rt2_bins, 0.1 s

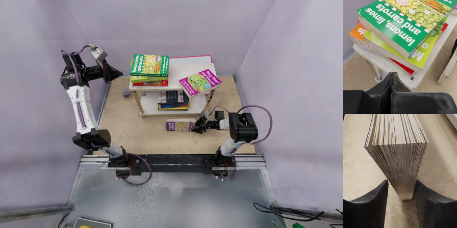R 224 -149 48, 10 98 -17, 97 -14 -19, 37. L 357 260 436, 58 -78 -23, -80 -60 1, 0. Camera -176 -3 952, 49 1 -87, 0 -100 -1

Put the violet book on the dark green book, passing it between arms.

0 128 130 129 127 128 130 147 128 128 128 128 128 128 255
